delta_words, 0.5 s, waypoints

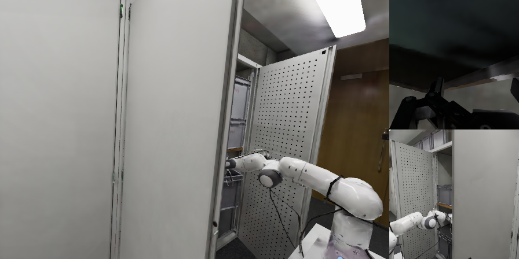R 105 493 1317, -47 64 60, -67 19 -72, 88. Camera 832, 1 9 100, 100 -9 0

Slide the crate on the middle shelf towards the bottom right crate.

R right 89 down 17 away 52 tipnear 1 cw 4 tipright 2
